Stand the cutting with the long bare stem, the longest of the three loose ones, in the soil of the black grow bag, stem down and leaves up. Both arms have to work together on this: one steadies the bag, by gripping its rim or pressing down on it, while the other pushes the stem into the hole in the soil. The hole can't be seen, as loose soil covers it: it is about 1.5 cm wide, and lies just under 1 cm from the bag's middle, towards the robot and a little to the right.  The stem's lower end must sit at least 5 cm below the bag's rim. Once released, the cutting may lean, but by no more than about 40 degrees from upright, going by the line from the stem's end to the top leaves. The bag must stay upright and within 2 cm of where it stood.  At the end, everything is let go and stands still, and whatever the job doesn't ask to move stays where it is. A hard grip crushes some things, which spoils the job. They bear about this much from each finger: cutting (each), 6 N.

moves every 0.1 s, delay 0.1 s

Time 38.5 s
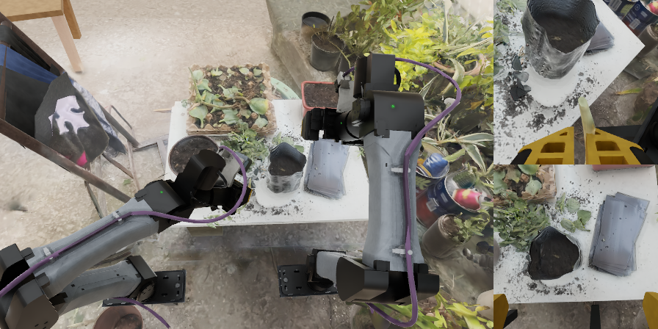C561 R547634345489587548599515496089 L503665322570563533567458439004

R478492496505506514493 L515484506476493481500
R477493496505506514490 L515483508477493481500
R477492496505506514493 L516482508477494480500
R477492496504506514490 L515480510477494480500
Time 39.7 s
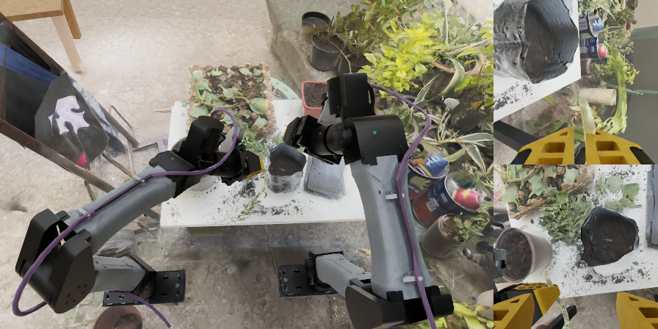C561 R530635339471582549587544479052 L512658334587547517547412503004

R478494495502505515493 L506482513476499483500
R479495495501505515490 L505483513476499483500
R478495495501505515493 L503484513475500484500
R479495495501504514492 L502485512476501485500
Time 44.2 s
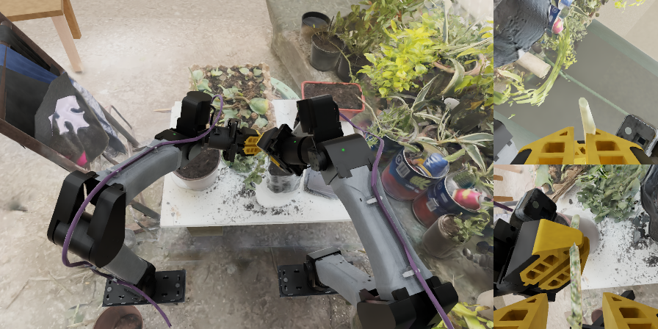C561 R512644340447572545565569468034 L513651347598522502516421560003

R501502501
R501501501
hold
R502500501
R503500501
R503499501500500499472
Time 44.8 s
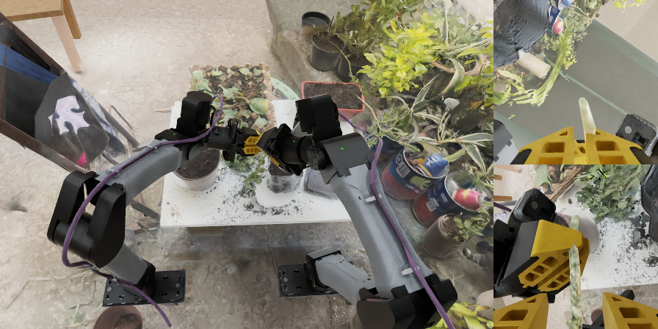C561 R512645341447572545566568468034 L513651347598522503516421560003

R503499501500500499472
R502499500500500499488
R502498500
R502498500
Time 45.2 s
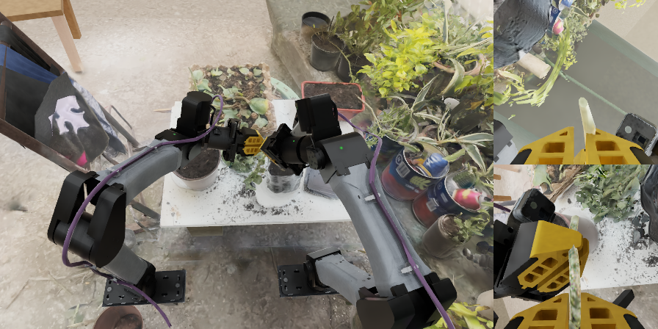C561 R512645341447572545566568468004 L513651347598522503516421560003

R502498500
R502498500
R502498500
R502498500
R502498500
R502498499
R502498499
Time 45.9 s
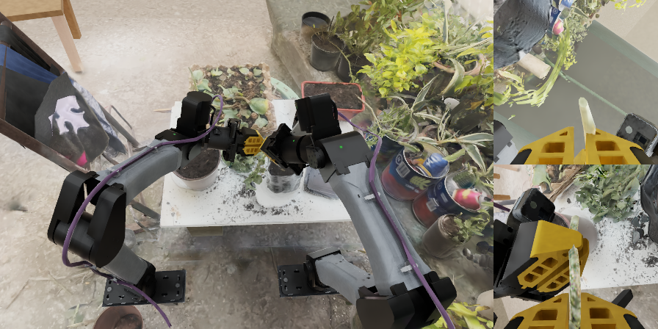C561 R512645341447573544566568468004 L513651348598522503516421560003

R502498499
R501498499
R501498499
R501498500
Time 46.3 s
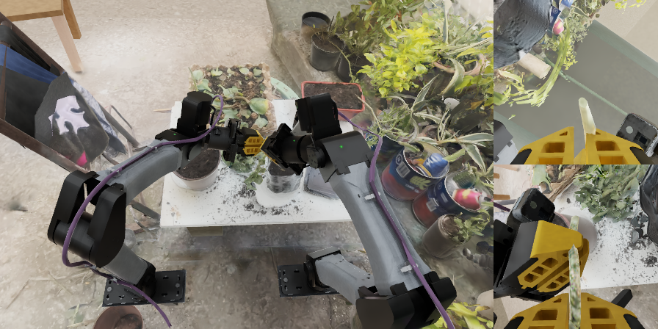C561 R512645341447573544566568468004 L513651347598522503516421560003

hold
hold
hold
hold
L499500500500500500521
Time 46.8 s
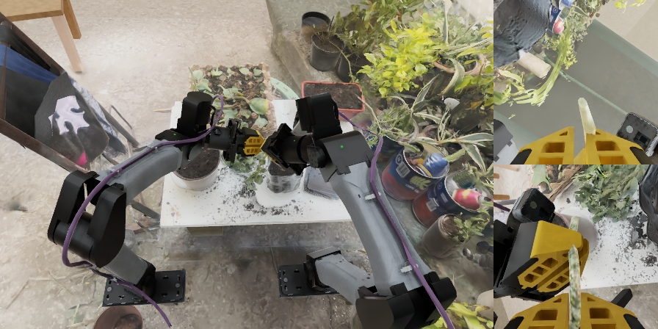C561 R512645341447573544566568468004 L513651347598522502516421560003

L499500500500500500521
L499500500500500500512
R497503497
R497503498
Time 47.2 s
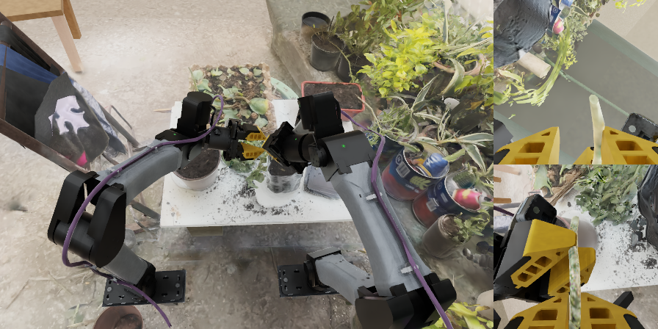C561 R513644341448572545566568467004 L513651347598522502516422560024

R498503498
R498503498 L484498500504501501500
R499503498 L469496500507501501500
R499503498 L457494499509502502500
R499503499 L469490493509504501500
R503506502497501498500 L475488486515507500500
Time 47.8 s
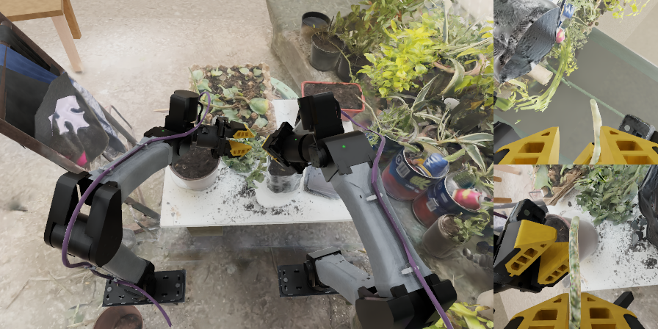C561 R513644341448572546566568468004 L504653351597524507516420558024

R507508505495503495500 L478488484521509500500
R510510507492504493500 L480489486527509501500
R513511509491505491500 L483491488530508501500
R514508509491505491500 L492495486531509502500
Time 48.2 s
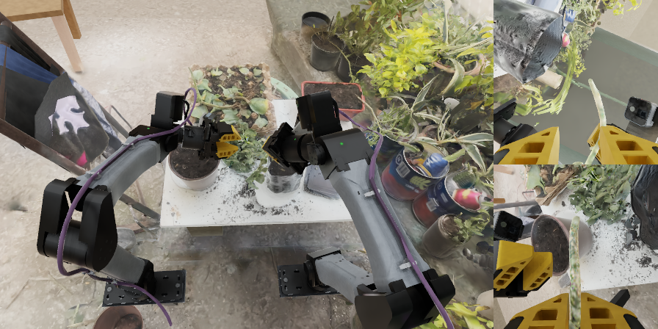C561 R513646342451576543568564464004 L496653349596526507521412542024

R514507507491504490500 L496499486530509502500
R515507506491504490500 L497501488530508502495
R515509506490504490500 L498501490531507503495
R516510504490504490500 L499500493533507503492
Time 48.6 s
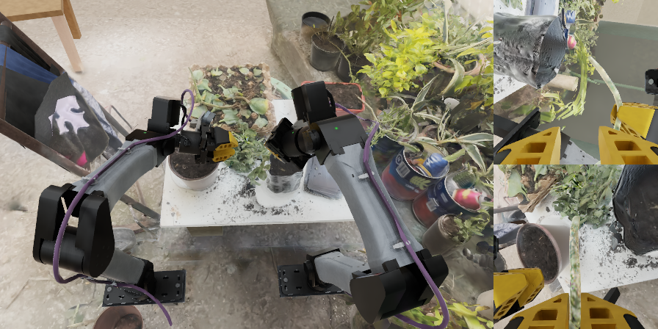C561 R516648344459582539571556457004 L495655346596527506526405518021

R516510504490504489500 L501497497536506503494
R515510503490504489500 L503497498537506503493
R515510502489504489500 L504497498538506503500
R514510501489503489500 L505497499538506503495
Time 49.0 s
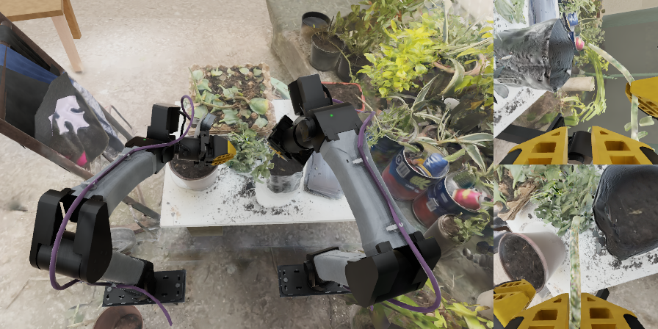C561 R519651346467588534574546451004 L494659345595529507529405493012

R513510500489503489500 L507496499538506503500
R512511499489503488500 L508496498538506503493
R512511499489503488500 L509495499539506503500
R511510498488503488500 L510494500539506503500
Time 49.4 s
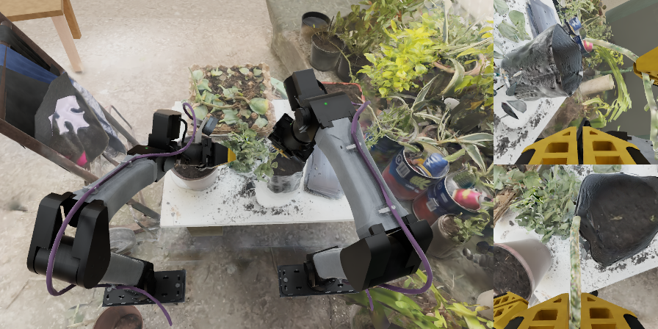C561 R522653347476593528576535446004 L494663344595530510532412466000

R510510497488503488500 L511494501539505504500
R510510496488504488500 L512494502539505504500
R509510494488504487500 L512494502539505504500
R509510494488504487500 L514494504539505503500
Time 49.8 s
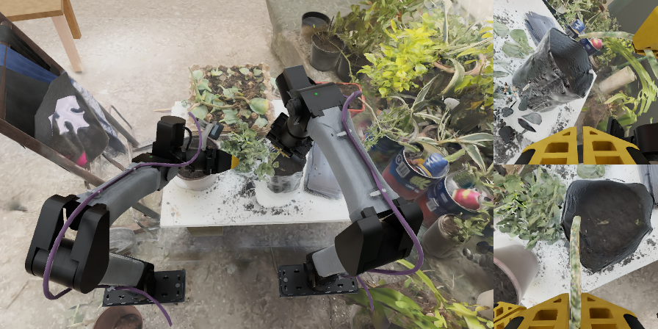C561 R523656348486597521579524443004 L496666343594532513533426441000

R509509495489504486500 L515494504539505503500
R510509494489504486500 L518495505539504503500
R510509494489503486500 L520496507538504504500
R509508493489503485500 L524500508538503504500
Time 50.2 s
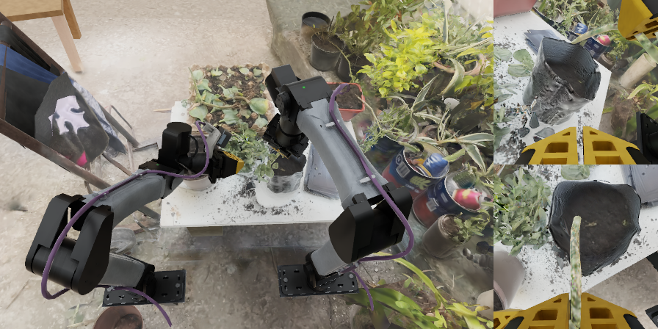C561 R523658348496599516580513441004 L500668343593531517531449420000

R509508493490503485500 L525502509535502503500
R508506493491503488500 L520502508528501502500
R509505493492503489500 L517499508524500501500
R509503494493503490500 L516494509521500500500
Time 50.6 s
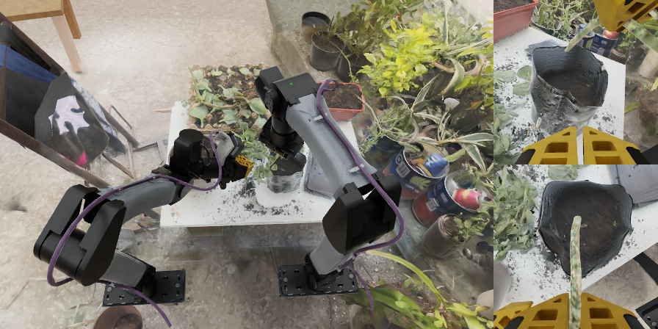C561 R523660348505599511580503440004 L506672343593531520529472409000

R508503494493502491500 L517495506518500500500
R508504494493502492500 L515497505515500500500
R508504494493502492500 L514496504514499500500
R507504494493502492500 L513497504513499499500
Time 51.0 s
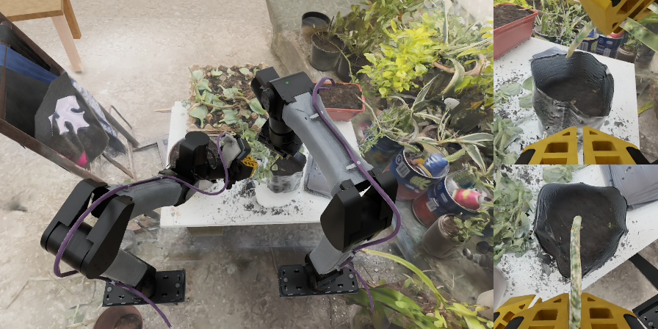C561 R524660348509599510580499440004 L509672344593530522528482406000

R506504494493502492500 L513497503513499499500
R506503494494502493500 L513498503512499499500
R506502494495502494500 L510496503510499499500
R506501494495501495500 L507494503508499499500
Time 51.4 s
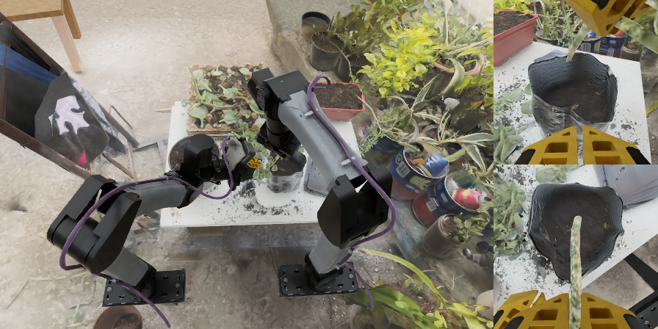C561 R524661347513599508579494439004 L512674345593529524528490405000

R506501495495501496500 L505493503507499499500
R505502495496501497500 L505493502506499499500
R504501496497501498500 L505493502506499499500
R503500497 L505493502505499499500
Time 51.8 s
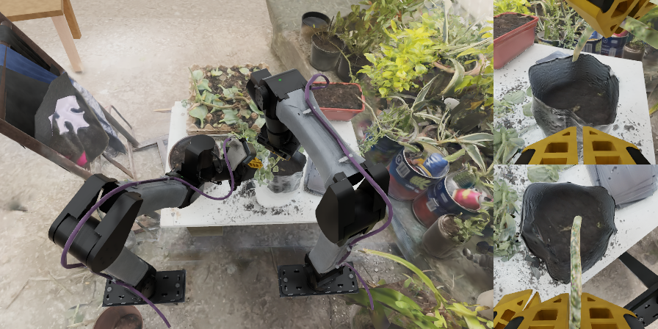C561 R525661346516599505579490439004 L512674345592529525529492404000

L505494502505500499500
L503495502503500499500
L502497502
L501498501
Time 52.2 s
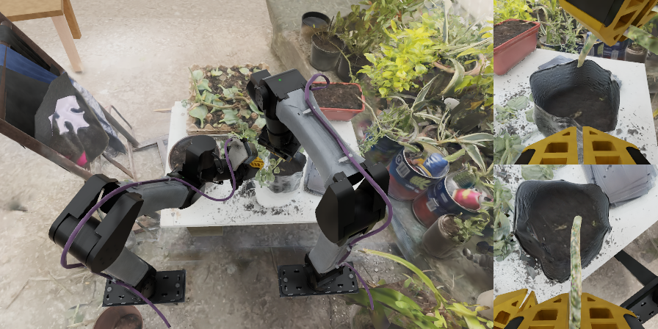C561 R525661346517598503578488439004 L513673345593527527529496404000

hold
hold
R502503504497497506500 L508499506499500502500
R505506508493494511500 L515499512498500505500
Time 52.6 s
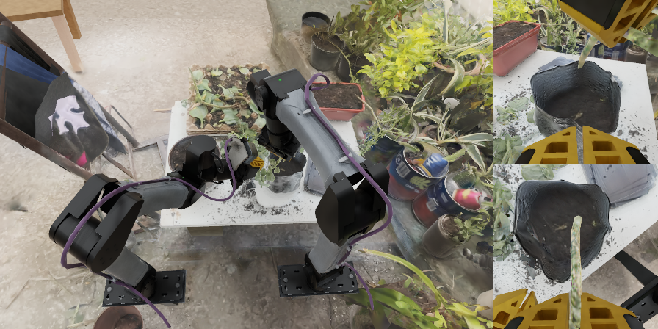C561 R526661346517598503578488439004 L513673345593527527529496404000

R505510508491495513500 L520501514498500505500
R500513505489495514500 L518506511498500505500
R493515501490495513500 L511516505496499504500
R491515501491496513500 L507521503496499504500
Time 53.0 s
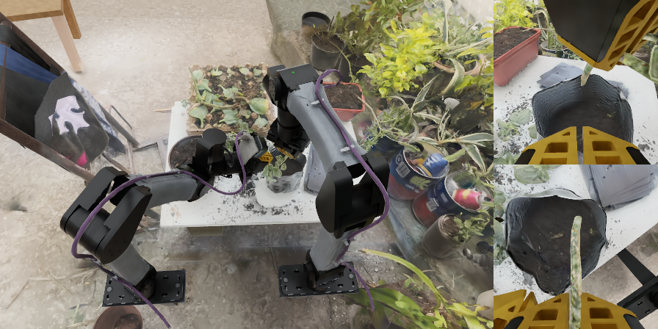C561 R530664348510599495579489440004 L519672349592528526528498404000

R492514501491497512500 L503516503497499503500
R494513501492498512500 L502509503
R494512501492498511500 L501503503
R494509500494499511500 L501501503
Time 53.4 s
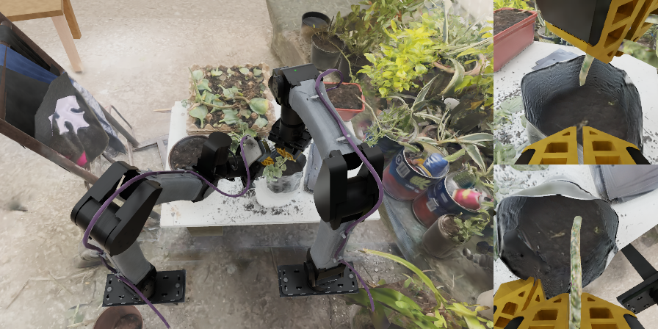C561 R530668349505599487580489441004 L520678349591533526529496404000

R493508500495499510500 L501502502
R493508500495499509500 L500503502
R493508500495498509500 L500504501
R494506500496498508500 L500504501
